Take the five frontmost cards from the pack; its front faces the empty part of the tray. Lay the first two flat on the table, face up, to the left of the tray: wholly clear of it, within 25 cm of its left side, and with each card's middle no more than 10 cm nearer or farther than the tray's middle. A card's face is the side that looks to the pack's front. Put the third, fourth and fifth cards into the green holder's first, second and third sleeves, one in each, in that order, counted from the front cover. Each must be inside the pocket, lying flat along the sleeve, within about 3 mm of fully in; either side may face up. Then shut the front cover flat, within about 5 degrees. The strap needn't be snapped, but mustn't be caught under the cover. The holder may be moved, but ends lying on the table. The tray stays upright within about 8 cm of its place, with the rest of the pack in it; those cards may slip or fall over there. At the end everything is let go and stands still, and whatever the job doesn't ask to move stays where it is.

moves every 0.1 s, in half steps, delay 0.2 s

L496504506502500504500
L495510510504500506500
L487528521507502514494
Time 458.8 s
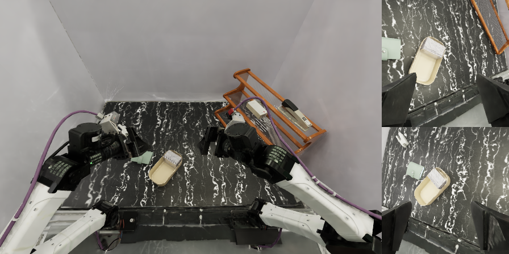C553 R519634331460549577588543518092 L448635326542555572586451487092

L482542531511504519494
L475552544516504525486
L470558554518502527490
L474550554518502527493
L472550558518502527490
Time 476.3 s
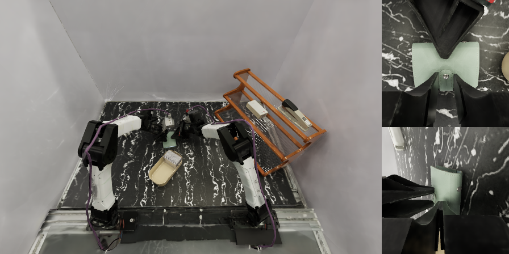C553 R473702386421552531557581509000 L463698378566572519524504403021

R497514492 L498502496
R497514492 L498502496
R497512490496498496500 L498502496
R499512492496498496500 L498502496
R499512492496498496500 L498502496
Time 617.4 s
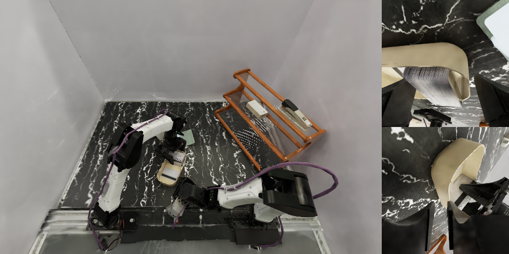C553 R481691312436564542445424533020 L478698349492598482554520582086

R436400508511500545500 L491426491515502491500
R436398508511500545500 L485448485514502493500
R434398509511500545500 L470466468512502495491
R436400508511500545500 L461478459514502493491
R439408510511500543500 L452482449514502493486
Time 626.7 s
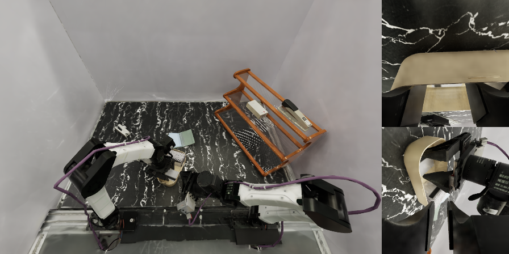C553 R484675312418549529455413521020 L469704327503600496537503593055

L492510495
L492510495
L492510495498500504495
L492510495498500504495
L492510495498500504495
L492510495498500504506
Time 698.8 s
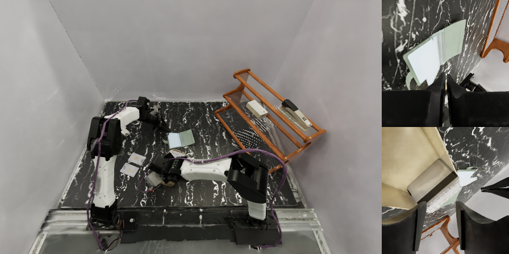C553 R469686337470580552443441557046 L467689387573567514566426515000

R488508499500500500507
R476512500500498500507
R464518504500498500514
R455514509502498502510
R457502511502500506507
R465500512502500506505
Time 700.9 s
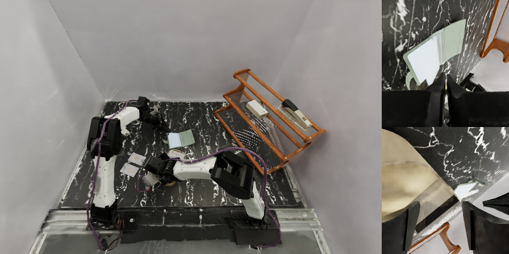C553 R463694340471580552442442557066 L467689387572568514566426515000

R494498502
R496498500
hold
hold
hold
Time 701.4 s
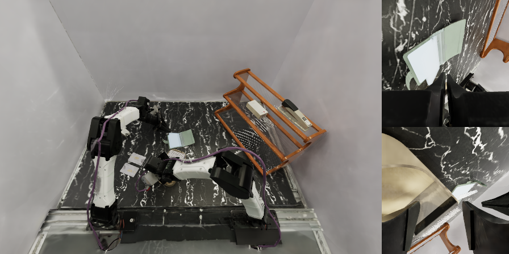C553 R462694341470580553443441557066 L467689387572568514566426515000

hold
R500500500
R500500502
R500500504
R500498506
R498498504
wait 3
R502504498
R502504498
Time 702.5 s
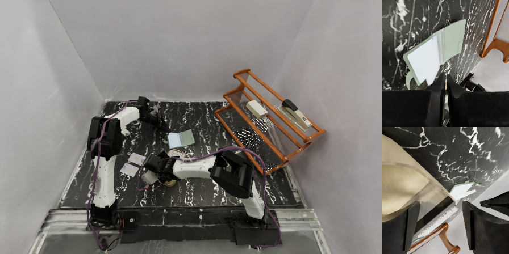C553 R462694342470580553443441557066 L467689387572568514566426515000

hold
hold
hold
R502502500
R502502502
R502502504
R504502504
R504502504
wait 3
R502500502
R502500504
R502500504
R502500504
hold
hold
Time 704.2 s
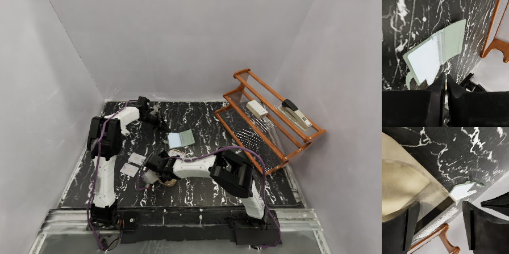C553 R463694343470580552443441557066 L467689387572568514566426515000

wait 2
R499498492
R497494482500500498500
R496484478
R498474478
R506466476500500500492
R512458473500502502492
R516456475502502504482
R522456476502504504487
R526464474502502502491
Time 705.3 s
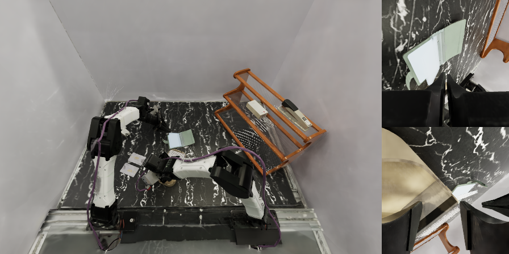C553 R463694342471581551441443557057 L467689387572568514566426515000

R528472476
R528476476
R525476478
R517474481
R513476483
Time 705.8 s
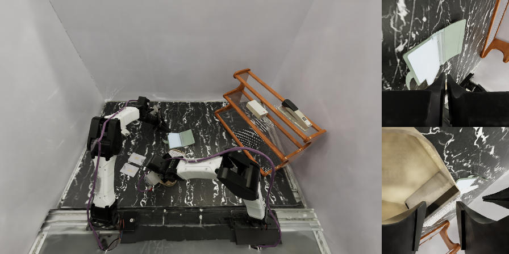C553 R466691340470580551442442557046 L467689387572568514566426515000

R511478485
R511478485
R511478485
R509478487
R508486493
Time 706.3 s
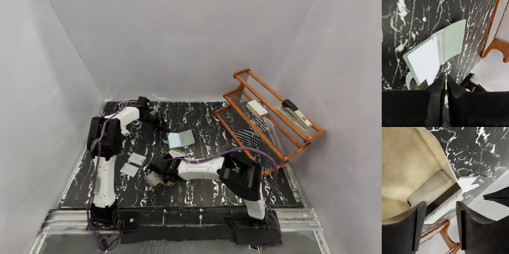C553 R467690338470580552442442557046 L467689387572568514566426515000

R508498497
R506506500
R504508500
R500506500
R498504500
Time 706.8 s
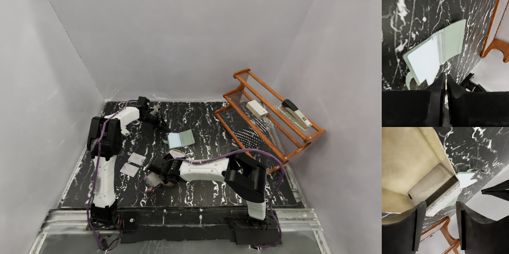C553 R468687337470579553443441557046 L467689387572568514566426515000

R498504500
R498504500
R498504500
R498504500
R498504500
R498504500
R498504500
R498504500
R498512502502502496500
R500520502504504494500
R500526502503504492500
R498522500504504494500
R496512502
R494506502
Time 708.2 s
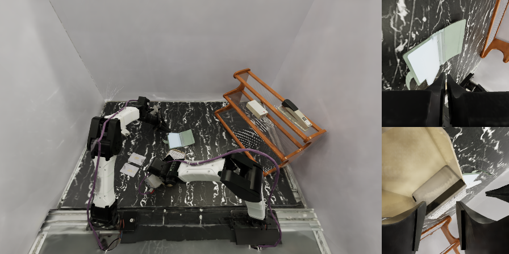C553 R469691337474581553441443557046 L467689387572568514566426515000

R494504504
R494508504
R494512502500502502500
R494510502
R496508502
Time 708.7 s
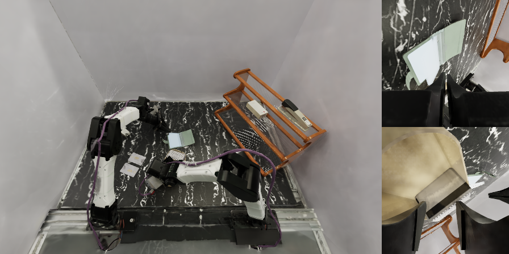C553 R469693337476581554440444557046 L467689387572568514566426515000

R496504502
R494502502
R494502502
R494502502
R494502502
R496502502
hold
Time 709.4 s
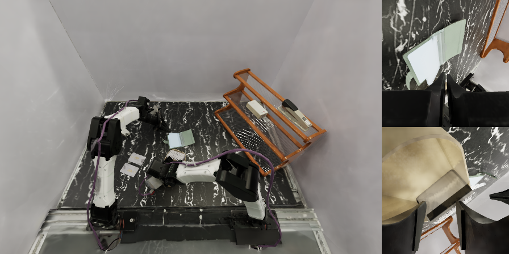C553 R469694337476581554441444558046 L467689387572568514566426515000

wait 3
R502492502
R502482502
R504476506
R503468512
R505468512
R503468510
R501470508
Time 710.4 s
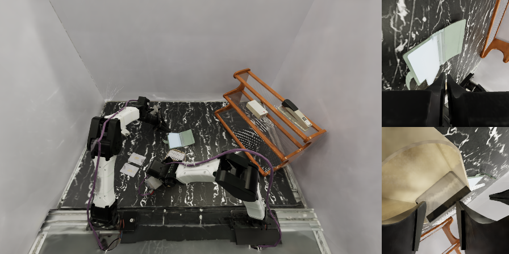C553 R468694337475581554441443558046 L467689387572568514566426515000

R501470508
R499470508
R499472508
R500476504
R500482502
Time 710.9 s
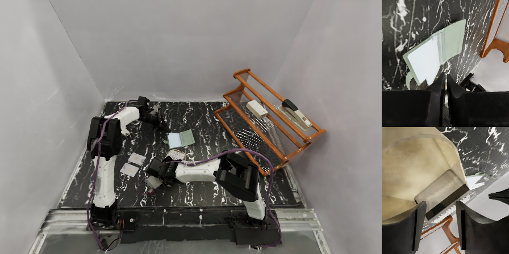C553 R468693338476581554441444558046 L467689387572568514566426515000

R498488500
R498496498
hold
R498504498
R498504498
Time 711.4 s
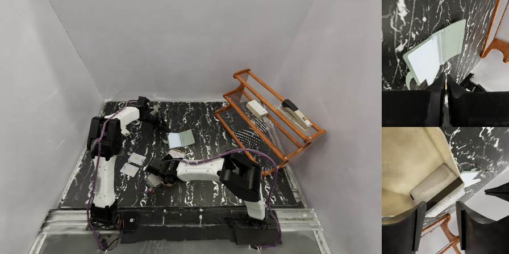C553 R468690338475580554441443557046 L467689387572568514566426515000

R498504498
R498504498
R498504498
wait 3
R498510500
R496516500
R496516500502500502500
R498520500
R500526500
R504532498500500498500
R508538495
R512538495498500494500
R512538495498500494500
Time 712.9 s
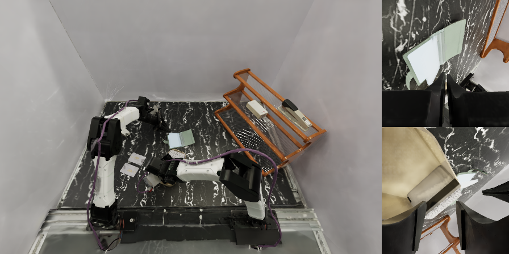C553 R467689338473579555443441557046 L467689387572568514566426515000

R512538495498500494500
R512538495498500494500
R512538495498500494500
R512536495497500492500
R512534495497500492500
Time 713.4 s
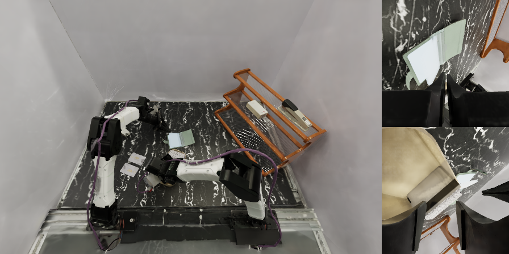C553 R467690338472579555443441557046 L467689387572568514566426515000

R506522498
R504510498
R502504498
R502504498
R502504498
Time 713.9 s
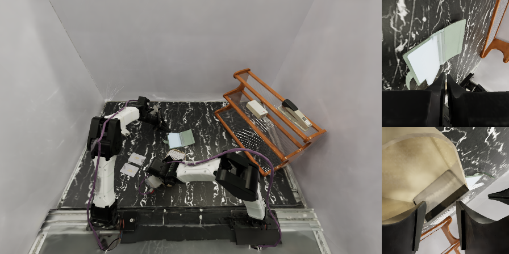C553 R468694338475580554441443557046 L467689387572568514566426515000

R502504498
R502504498
R502504498
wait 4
R500502496
R499502490
R499502488
R499504488
R499504484
R499504482
R499498480
R499492482
R497486484
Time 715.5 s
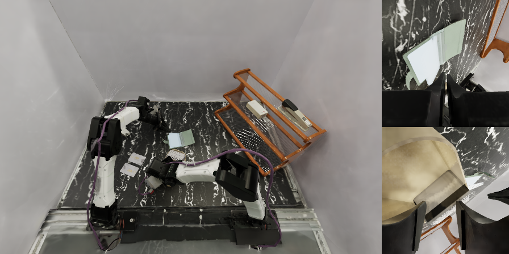C553 R468694338475580555442442557046 L467689387572568514566426515000

R497478486
R497478490
R500478496
R498478498
R498480498
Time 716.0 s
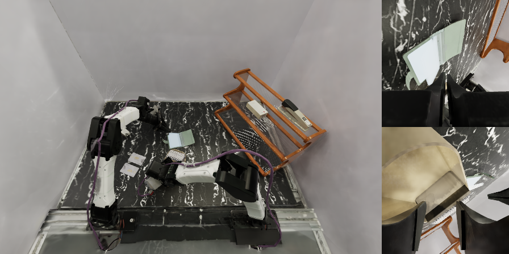C553 R468694337475580555441443557046 L467689387572568514566426515000

R498480498
R498480498
R498480498
R498480498
R496482498
R494482498
R492482501502500506500
